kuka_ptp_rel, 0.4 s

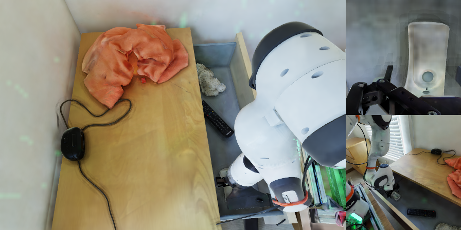R joints 17 60 7 -147 10 207 93, 271 122 -212, -1 2 -100, 99 14 -1, 85. Camera 483 290 695, 4 -45 -89, -100 -8 0

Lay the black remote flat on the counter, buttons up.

PTP_REL {A1 -5.10, A2 -7.54, A3 -1.11, A4 -6.35, A5 -2.47, A6 -1.57, A7 -4.85}
GRIP(85.0)
